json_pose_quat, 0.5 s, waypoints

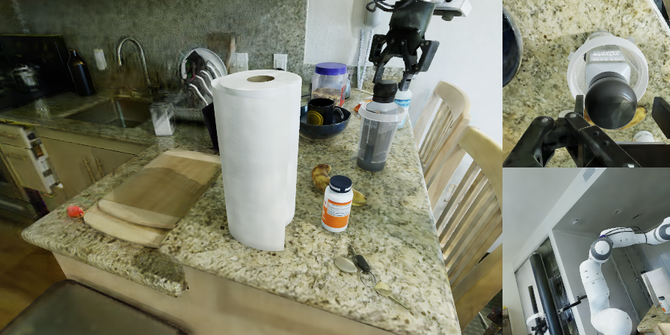R 563 -66 216, 3 11 -99, -99 16 -1, 69. Camera 238 571 395, 69 -50 -52, -60 -80 -3
{"arm": {"position": [0.563, -0.066, 0.216], "rotation": [0.048, -0.646, 0.761, 0.033], "gripper": 0.069}}

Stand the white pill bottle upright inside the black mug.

{"arm": {"position": [0.550, -0.015, 0.262], "rotation": [0.069, -0.573, 0.816, 0.036], "gripper": 0.068}}
